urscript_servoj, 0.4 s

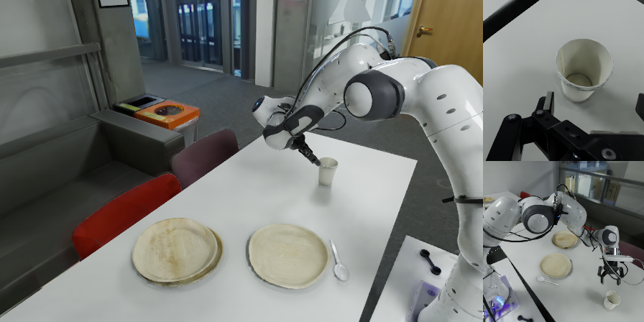R joints -19 46 -5 -83 -39 108 -52, 541 -396 124, -46 -54 -71, -76 65 1, 88. Camera 131 591 727, 53 -67 -51, -78 -62 0
servoj([-0.3262, 0.8110, -0.0846, -1.4463, -0.6867, 1.8877, -0.9151])
rq_move(0)

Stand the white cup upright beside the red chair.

servoj([-0.3640, 0.8597, -0.0947, -1.4523, -0.7075, 1.9561, -0.9074])
